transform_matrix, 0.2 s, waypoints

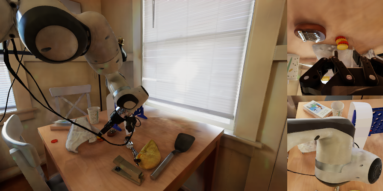R 521 165 55, -43 56 -71, -80 -60 1, 44. Camera 174 -503 434, 70 68 -23, 70 -71 0
matrix: 0.423 -0.798 -0.429 0.521 -0.569 -0.602 0.560 0.165 -0.705 0.007 -0.709 0.055; gripper: 0.044

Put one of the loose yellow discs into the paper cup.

matrix: 0.421 -0.797 -0.434 0.523 -0.560 -0.604 0.567 0.169 -0.714 0.005 -0.701 0.057; gripper: 0.043
